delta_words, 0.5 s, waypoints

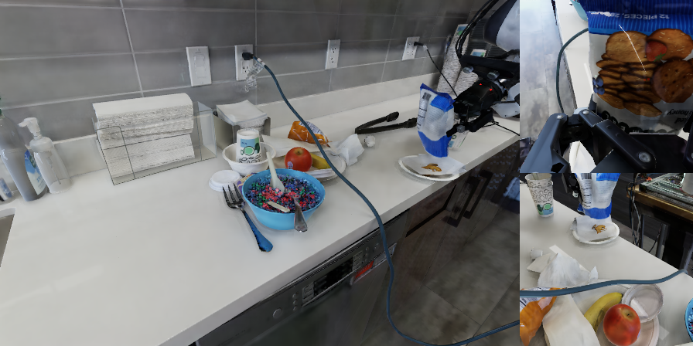R 457 237 642, -82 53 -23, -29 -3 96, 81. Camera 367, 0 50 87, 100 0 0

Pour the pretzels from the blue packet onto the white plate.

R left 11 up 13 away 2 tipaway 2 cw 1 tipright 12 close 20
